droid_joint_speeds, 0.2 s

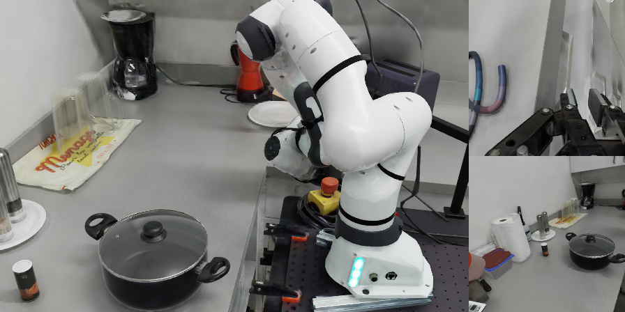R joints -38 52 -30 -127 -90 150 39, 13 -487 -25, -65 -47 -60, -9 83 -55, 21. Camera 112 862 834, 16 -85 -50, -98 -18 0

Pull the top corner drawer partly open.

[0.02, 0.27, -0.06, 0.13, -0.28, -0.07, 0.75, 0.77]
